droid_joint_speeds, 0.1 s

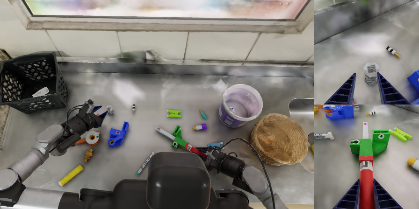R joints 23 -61 5 -127 72 -34 17, 273 -162 28, 45 78 -43, 86 -51 0, 24. L joints -12 94 -34 -110 3 -8 17, 451 290 86, 72 -52 -47, -59 -81 -1, 40. Camera 7 32 1181, 40 0 -92, 3 -100 1

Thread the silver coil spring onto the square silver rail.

[0.00, 0.00, 0.00, 0.00, 0.00, 0.00, 0.00, 1.00, 0.20, -0.04, 0.22, -0.24, 0.03, 0.43, -0.02, 0.60]
